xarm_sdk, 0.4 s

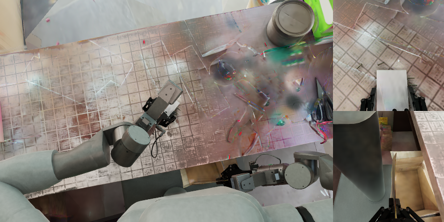R 81 -136 -53, 2 74 -67, 100 -3 0, 2. L 327 -2 17, 42 -40 -82, -75 -66 -6, 59. Camera 151 19 961, 17 -3 -98, -17 -99 0
right.set_servo_cartesian([80.5, -136.4, -53.2, -179.7, -48.2, 88.3])
right.set_gripper_position(26)
left.set_servo_cartesian([327.1, -2.3, 16.9, -176.0, -35.0, -50.6])
left.set_gripper_position(714)

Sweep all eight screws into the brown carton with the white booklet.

right.set_servo_cartesian([80.4, -136.6, -53.2, -179.7, -48.1, 88.4])
right.set_gripper_position(0)
left.set_servo_cartesian([273.7, -47.4, 15.7, -176.2, -34.9, -61.4])
left.set_gripper_position(215)
